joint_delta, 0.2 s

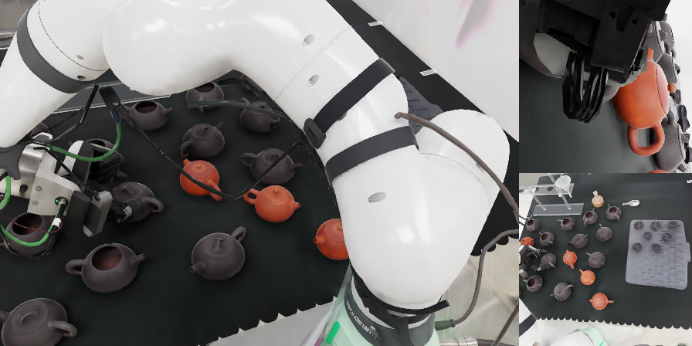R joints 35 59 24 -76 -34 62 29, 418 309 53, 10 -80 -59, 99 12 0, 67, tips -12 -84 261, -13 10 267, -38 -48 187, -55 -49 184, -73 -50 175. Camera -247 307 724, 66 -27 -70, -35 -94 4

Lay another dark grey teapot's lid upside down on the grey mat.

R500500500500500500500468t499505500i499495500
